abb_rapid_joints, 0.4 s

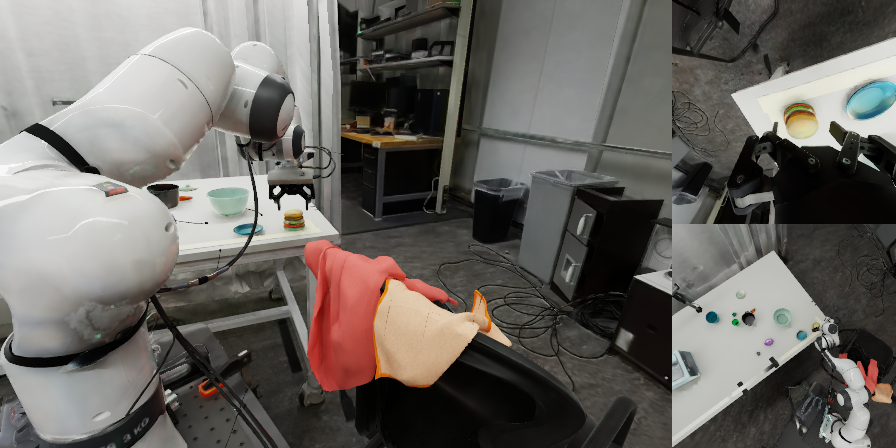R joints 30 56 20 -67 -20 133 -2, 563 -595 79, 18 -13 -97, 60 80 0, 88. Camera -387 -27 456, 73 -58 -36, -62 -78 0
MoveAbsJ [29.7,56.3,20.3,-66.7,-19.5,132.9,-1.6], vmax, fine, tool0;
g_MoveTo 88.1;

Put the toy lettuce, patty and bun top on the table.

MoveAbsJ [30.3,58.4,20.4,-62.9,-19.4,130.8,-2.0], vmax, fine, tool0;
g_MoveTo 88.5;
